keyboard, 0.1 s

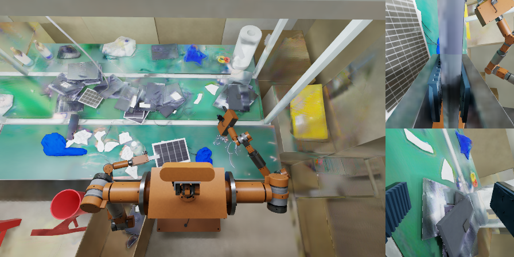R 218 1170 577, -20 42 88, 37 -80 47, 70. L -209 1182 264, 89 34 29, 38 -92 -7, 11. Camera 1342, 1 93 36, 100 -1 0

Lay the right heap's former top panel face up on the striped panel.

R> d22 f10 w5 i3 e2 l4 L> f15 k4 q3 x11
